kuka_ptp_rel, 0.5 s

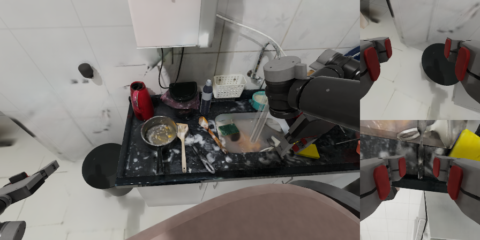R joints -26 90 -13 87 -63 -100 111, 221 -639 70, 0 0 -100, -24 -97 0, 60. L joints -89 -92 108 -90 23 45 -31, 615 425 26, 74 3 -68, 3 -100 0, 106. Torso joints 111. Base. Head -24 52. Camera 71 -30 777, 57 -25 -78, -41 -91 0

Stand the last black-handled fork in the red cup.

R: PTP_REL {A1 -0.38, A2 0.01, A3 0.37, A4 -2.31, A5 0.71, A6 1.17, A7 2.68}
R: GRIP(42.3)
SET_base({forward 0.0, left 0.0, turn_left -0.06})
